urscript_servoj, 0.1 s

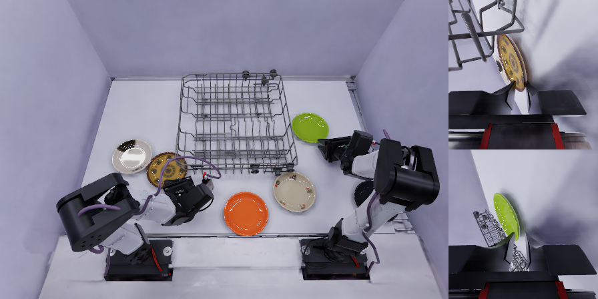R joints -18 102 32 31 -14 70, 394 -350 26, 79 0 -61, -61 -16 -78, 26. L joints -55 86 17 5 -53 24, 225 235 21, 80 25 -55, -49 -27 -83, 25. Camera -117 47 858, 50 -1 -86, -1 -100 1
servoj([-0.3103, 1.7817, 0.5661, 0.5372, -0.2469, 1.2207]) # right
rq_move(176) # right
servoj([-0.9609, 1.5041, 0.2900, 0.0814, -0.9285, 0.4220]) # left
rq_move(180) # left

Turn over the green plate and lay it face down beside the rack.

servoj([-0.3068, 1.8104, 0.5947, 0.5552, -0.2494, 1.2339]) # right
servoj([-0.9454, 1.5170, 0.2706, 0.1183, -0.8675, 0.4357]) # left
rq_move(176) # left
